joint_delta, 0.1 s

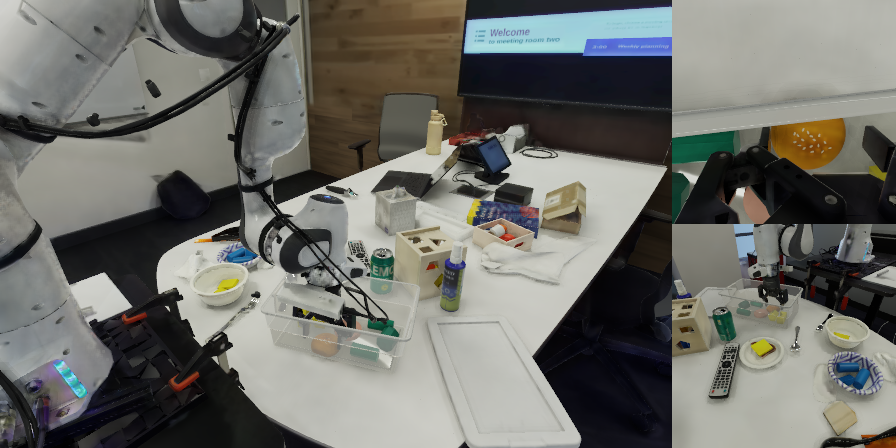R joints -14 47 -1 -129 -12 171 -24, 442 -107 19, -10 -1 -99, -34 94 2, 82. Camera 13 -581 631, 64 63 -44, 69 -72 -2

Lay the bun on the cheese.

R514511486509496509511499
